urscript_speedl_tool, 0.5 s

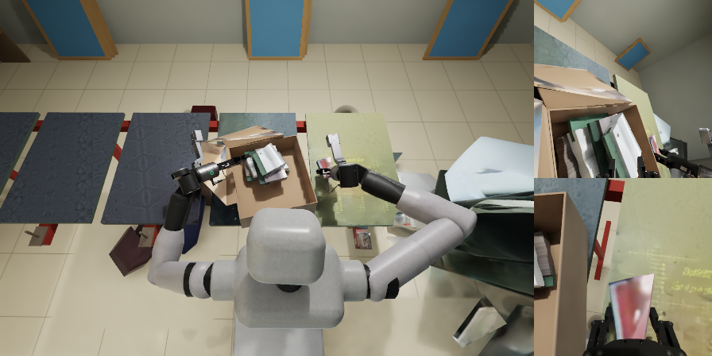R 242 1016 592, -8 84 54, 99 1 13, 52. L -97 923 592, 71 39 58, 58 -80 -17, 31. Camera 1099, -1 88 48, 100 1 0

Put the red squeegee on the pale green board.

speedl(in_tool([-0.008, 0.031, 0.053, -0.02, -0.01, 0.02]), a=5) # right
rq_move(215) # right
speedl(in_tool([0.001, -0.004, -0.001, 0.03, -0.06, 0.16]), a=5) # left
rq_move(147) # left
